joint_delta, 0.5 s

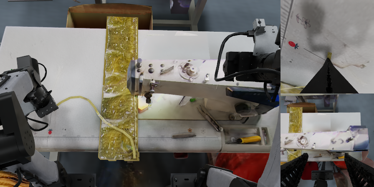R joints -14 77 100 -85 -5 -11, 275 -276 322, 47 -2 -88, -2 -100 1, 93. L joints 17 99 54 -45 0 -110, 264 309 13, -1 0 -100, 81 59 -1, 0. Camera -21 15 845, 39 -4 -92, -1 -100 4

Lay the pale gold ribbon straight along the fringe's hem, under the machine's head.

R500500500500500500501 L491487554431498491499
